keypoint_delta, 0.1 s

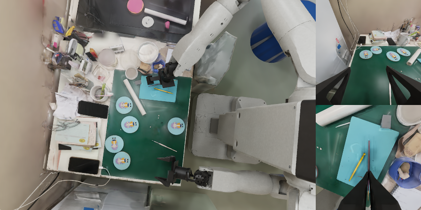R 30 1165 191, -21 97 -15, -22 10 97, 4. L 4 1062 -247, -94 32 12, 13 -1 99, 89. Camera 1214, 0 100 6, 100 0 0

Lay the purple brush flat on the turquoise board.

R499509503493499506497498498
